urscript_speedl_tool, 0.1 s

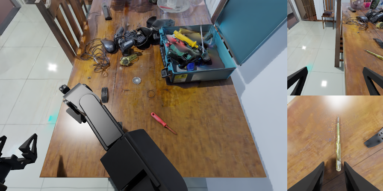R -216 539 224, -16 98 11, 60 1 80, 35. L -416 496 116, -6 35 93, 100 -1 7, 99. Base. Camera 611, 0 87 49, 100 0 0

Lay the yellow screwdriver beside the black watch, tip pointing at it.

speedl(in_tool([-0.052, 0.032, 0.068, 0.02, -0.19, -0.03]), a=5) # right
rq_move(163) # right
speedl(in_tool([0.000, 0.000, 0.000, 0.00, 0.00, 0.00]), a=5) # left
rq_move(1) # left
set_base([0.000, 0.000, 0.00])
